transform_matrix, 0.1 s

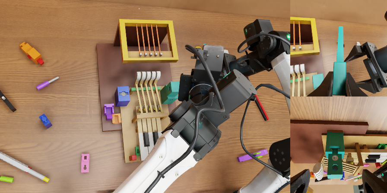R 383 -166 186, -6 47 -88, -100 -10 1, 67. L 358 -78 316, 73 -34 -59, -19 -93 31, 15. Camera 140 206 860, 27 -23 -93, -6 -97 23
right matrix: 0.081 -0.995 -0.058 0.383 -0.875 -0.099 0.475 -0.166 -0.478 0.012 -0.878 0.186; gripper: 0.067
left matrix: 0.660 -0.191 0.727 0.358 0.109 -0.933 -0.344 -0.078 0.743 0.306 -0.595 0.316; gripper: 0.015

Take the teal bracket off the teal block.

right matrix: 0.042 -0.999 -0.026 0.378 -0.865 -0.050 0.499 -0.111 -0.500 0.001 -0.866 0.193; gripper: 0.068
left matrix: 0.577 -0.164 0.800 0.350 -0.110 -0.986 -0.123 -0.017 0.809 -0.017 -0.588 0.289; gripper: 0.000
